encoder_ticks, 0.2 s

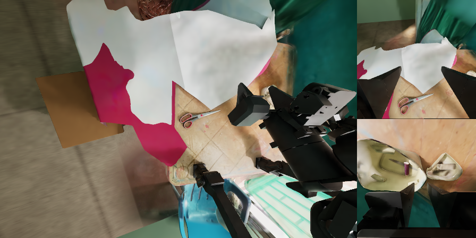R joints -26 88 80 -73 -2 -164, 269 -327 168, 15 -4 -99, 67 74 7, 27. L joints -1 69 75 -43 1 -1, 354 195 299, 79 -2 -61, -1 -100 2, 86. Camera 298 445 515, -7 -25 -97, 2 -97 25
1750,3044,2957,1212,2030,186,27,2041,2836,2899,1554,2055,2036,86

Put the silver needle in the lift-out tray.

1806,3066,3038,1147,2028,231,29,2041,2836,2899,1554,2055,2036,86
